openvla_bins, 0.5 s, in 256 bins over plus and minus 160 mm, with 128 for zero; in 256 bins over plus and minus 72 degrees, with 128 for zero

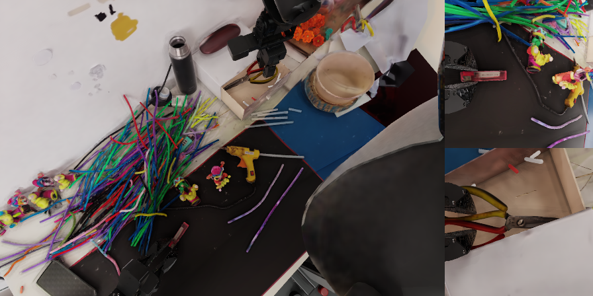R 139 -263 818, 1 17 99, -37 -92 16, 22. L -143 276 693, 41 -33 85, 81 55 -18, 16. Camera 754, 0 -31 -95

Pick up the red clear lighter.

122 128 155 131 103 133 0 128 128 128 128 128 128 0
